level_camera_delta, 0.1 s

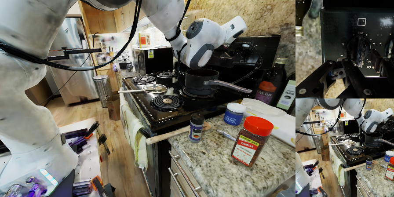R 470 69 616, 88 29 38, -40 -1 92, 39. Camera 356, -3 45 89, 100 7 0

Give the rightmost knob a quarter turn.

R509505505499500500461
